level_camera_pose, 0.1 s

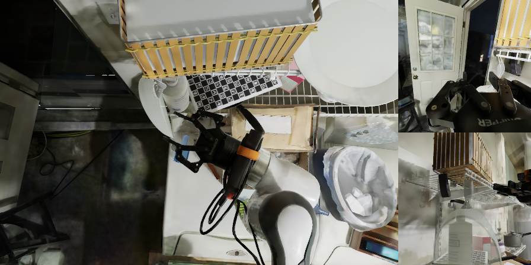R -61 576 105, -90 -7 42, 43 -9 90, 56. Camera 1202, 0 99 16, 100 0 0
R485644276410493542543491590056

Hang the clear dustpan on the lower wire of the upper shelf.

done
